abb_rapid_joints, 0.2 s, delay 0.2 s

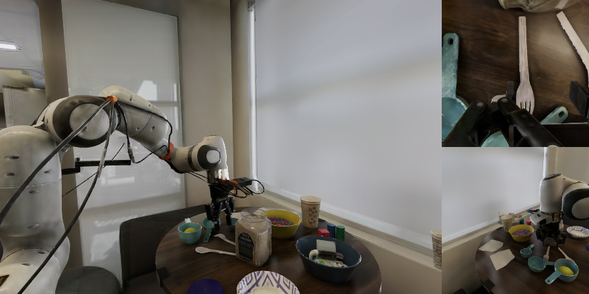R joints -5 3 26 -117 -12 118 -81, 530 165 67, 4 -15 -99, -94 -34 1, 65. Camera 171 -552 425, 44 89 -7, 90 -44 -2
MoveAbsJ [-4.8,3.5,26.4,-117.1,-12.5,117.8,-81.3], vmax, fine, tool0;
g_MoveTo 64.6;

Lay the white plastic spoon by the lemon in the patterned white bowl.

MoveAbsJ [-4.4,5.1,26.7,-115.0,-14.1,118.0,-81.2], vmax, fine, tool0;
g_MoveTo 64.3;
